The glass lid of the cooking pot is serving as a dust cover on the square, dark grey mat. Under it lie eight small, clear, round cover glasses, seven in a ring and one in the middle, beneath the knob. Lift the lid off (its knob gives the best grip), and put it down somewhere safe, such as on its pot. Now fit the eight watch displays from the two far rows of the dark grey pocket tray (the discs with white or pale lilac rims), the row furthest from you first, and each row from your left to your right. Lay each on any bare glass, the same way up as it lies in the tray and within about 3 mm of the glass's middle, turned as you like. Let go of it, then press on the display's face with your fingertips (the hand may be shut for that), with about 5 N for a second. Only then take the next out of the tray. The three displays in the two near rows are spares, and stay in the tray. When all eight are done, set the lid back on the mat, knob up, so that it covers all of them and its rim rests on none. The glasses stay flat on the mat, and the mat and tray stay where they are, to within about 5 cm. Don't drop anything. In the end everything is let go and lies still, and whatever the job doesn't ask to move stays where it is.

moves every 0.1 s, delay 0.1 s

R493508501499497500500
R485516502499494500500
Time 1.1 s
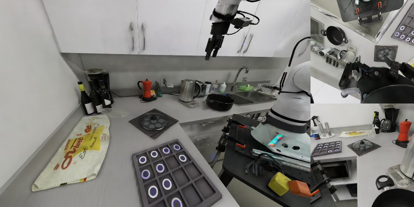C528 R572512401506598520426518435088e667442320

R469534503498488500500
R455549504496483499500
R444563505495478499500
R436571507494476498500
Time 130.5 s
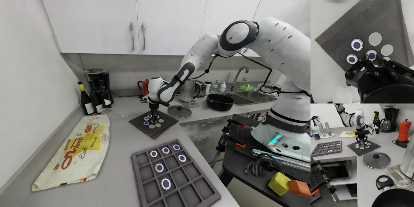C528 R493627408500600500524500403038e582490382

R501497499500500500510
R501495499
R501493499
R501490499
R501488499
R502487499500500500460
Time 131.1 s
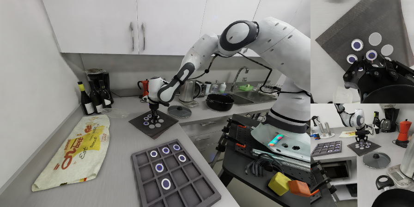C528 R493627408500600500523500403051e583490382

R503488499500500500460
R504491498499500500460
R505494498499500500462
R505498497499500500472
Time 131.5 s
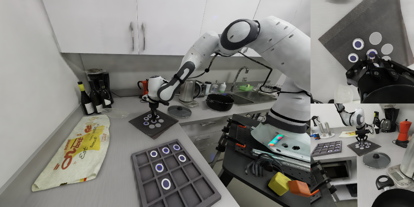C528 R492625409500600500523501403019e583489382

R505501497499500500482
R504503498499500500492
R503504498
R502506499
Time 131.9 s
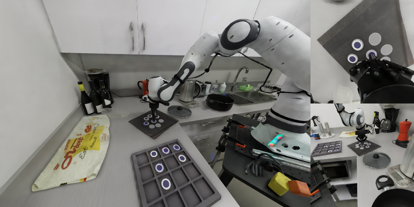C528 R493626408500600500524500403000e583489382

R502508499
R501507500
R500506500
R499504501
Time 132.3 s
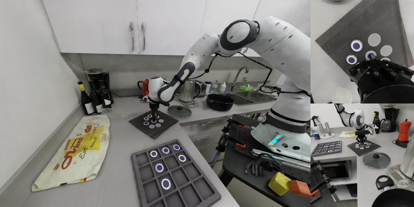C528 R494627408501600500524500403000e583489382

R499504501
R499504501
R499503501
R499503501
R499503501
R499503501
R499503501
R499503501
R499503501
R499503501
R499503501
R500503501
R501497500
R503490499
R504480499
R506471498
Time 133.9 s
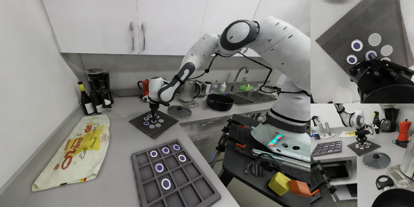C528 R494627408500600500523500403000e583489382

R507458485500501500536
R508447472500503499536
R512453444500507499533
R517464422500510498524
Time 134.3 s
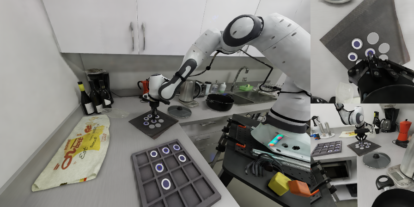C528 R493620406498600500521500402018e584485381

R521476406500513497515
R522483399500514498506
R522486401500515498500
R523485407501515499500
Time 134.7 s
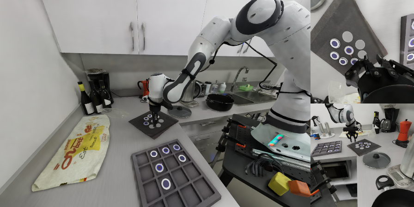C528 R495617375499600498508499400037e584475369

R522484411501516499500
R521484413501516499500
R520483413501516499500
R519484413501517499500
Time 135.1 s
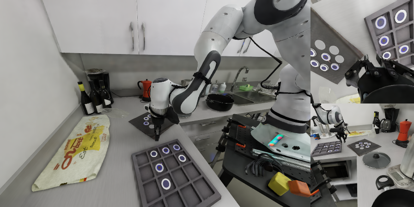C528 R499617350499600498495498400037e583472358

R518484413502517499500
R517485414502517499500
R516486417501517500500
R515486420501517500500
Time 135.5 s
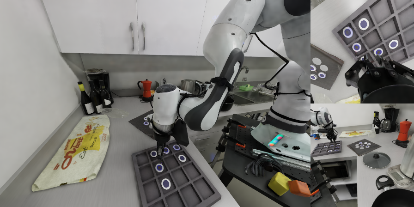C528 R503617322500600499480499402037e582470345

R513493438501514500500
R512499454501511499500
R508505475501507500500
R505511487500505500500
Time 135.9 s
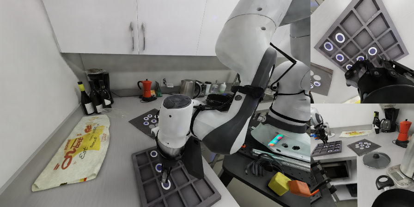C528 R507617302500600500469500405037e582470334

R503514496500503499500
R503513499
R501509499
R499505497
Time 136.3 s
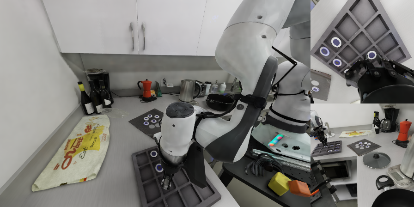C528 R509623301500600500466500406037e580472332

R497500496
R496497496
R496495496
R496495496
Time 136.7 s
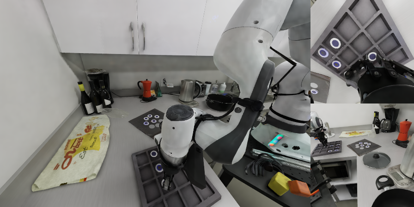C528 R509624301500600499466499406037e580473332

R497496497
R499497498
R501498500
R502498502
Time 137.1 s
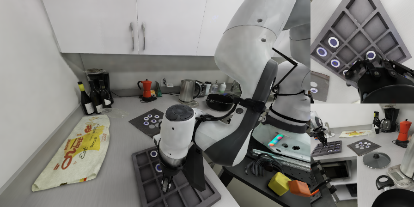C528 R507623299499600499466499406037e580473331

R503498502
R502498502
R502498501
R501498501
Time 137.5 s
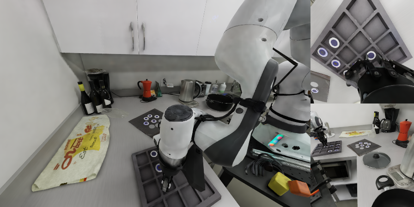C528 R508623300500600500465500406037e580473331

R501498501
R501498501
R501498500
R501498500
R499502500
R497506499
R497507499
R497509499
R498508500
R498508500
R498508500
R498508499
R498508499
R498507499
R497506499500499501511
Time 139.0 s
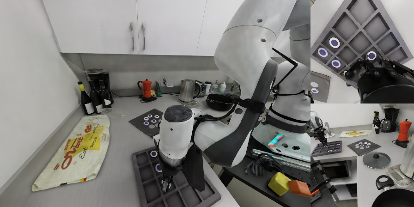C528 R508624300501600500465500406037e579474330

R497504499500500501511
R498503499500500501509
R498503499
R499503499
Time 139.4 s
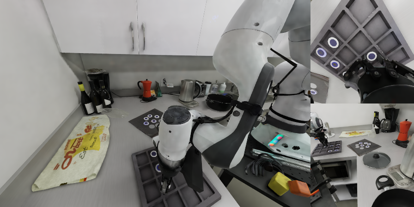C528 R508625300501600500465501406049e579475330

R499504499
R499504499
R500503499
R500502499
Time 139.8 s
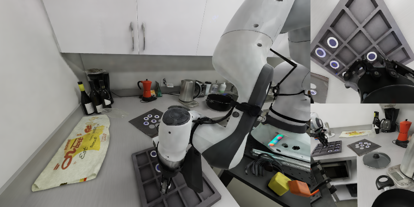C528 R508626300501600500465501406049e578475330

R500502499
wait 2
R500502499
R500502500
hold
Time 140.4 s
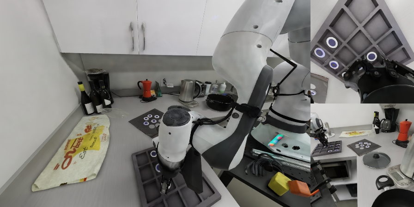C528 R507626300501600500466501406049e578476330

R500501500
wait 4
R500500500500500501460
R500501500500500501460
R501501501500500501460
R503499506500501500465
